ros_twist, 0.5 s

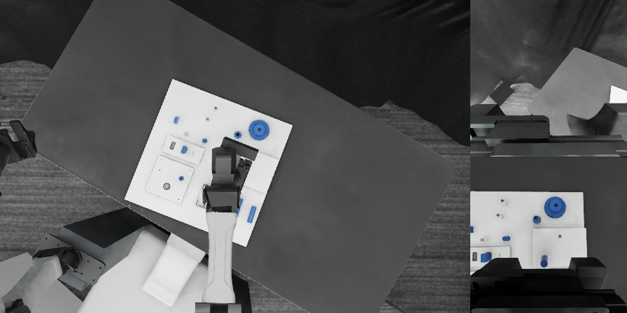R 423 -52 65, 36 0 -93, 11 -99 4, 32. L 274 451 221, 60 44 -67, 57 -82 -3, 74. Camera 442 -57 1194, 4 2 -100, 47 -88 0

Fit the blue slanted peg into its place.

right_twist: {linear: {x: 0.000, y: 0.001, z: -0.027}, angular: {x: 0.01, y: 0.01, z: 0.01}}
right_gripper: {position: 0.032}
left_twist: {linear: {x: 0.000, y: 0.000, z: 0.000}, angular: {x: 0.00, y: 0.00, z: 0.00}}
left_gripper: {position: 0.074}
